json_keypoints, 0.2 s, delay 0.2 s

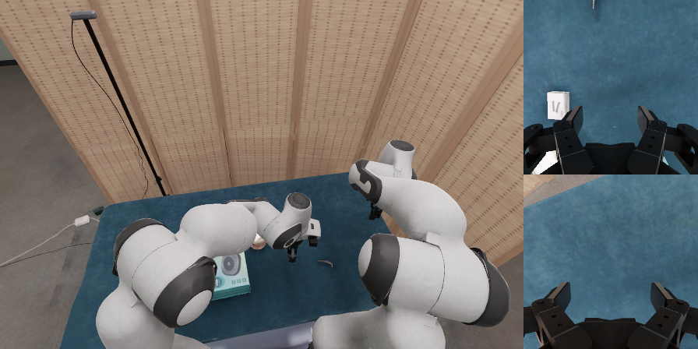R 452 -450 257, 0 -1 -100, -97 25 0, 85. L 348 -130 151, 1 0 -100, -99 14 -1, 60. Camera -123 10 1106, 68 -4 -73, -6 -100 -1
{"right": {"points": [451.8, -449.1, 377.0, 502.7, -462.9, 257.1, 401.1, -436.7, 256.9]}, "left": {"points": [347.1, -129.2, 271.3, 308.9, -124.3, 150.9, 388.0, -135.2, 151.8]}}

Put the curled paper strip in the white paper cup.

{"right": {"points": [455.6, -454.3, 372.4, 506.1, -466.7, 252.2, 404.2, -441.5, 252.6]}, "left": {"points": [354.7, -198.0, 238.4, 315.0, -192.4, 118.5, 394.0, -204.4, 118.4]}}
